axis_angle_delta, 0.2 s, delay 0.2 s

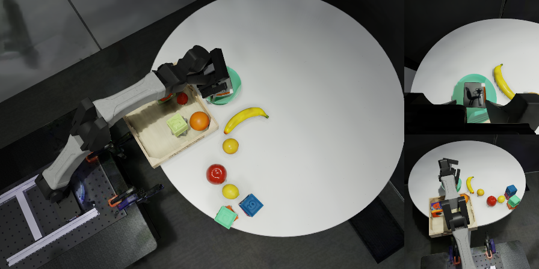R 637 75 139, 75 -8 -65, -24 -96 -16, 74. Camera 394 -290 1123, 11 21 -97, 87 -49 -1

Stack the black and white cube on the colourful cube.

position: -0.3 -0.4 -2.6; rotation: 0.31 0.94 -0.14 3.1; gripper: 7.4
